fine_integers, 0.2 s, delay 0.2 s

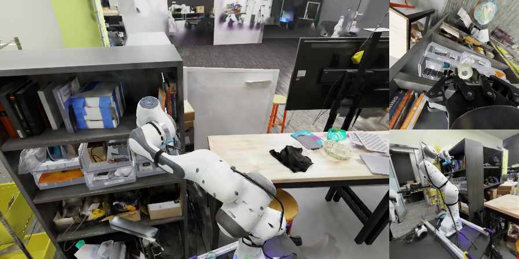R 430 373 489, 45 5 -89, -20 98 -5, 47. Camera -451 469 1129, 78 -32 -54, -37 -93 0
43031,37333,48892,-2886,26522,-8,4724

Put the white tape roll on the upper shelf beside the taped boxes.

48758,39992,57820,-1733,26271,420,671
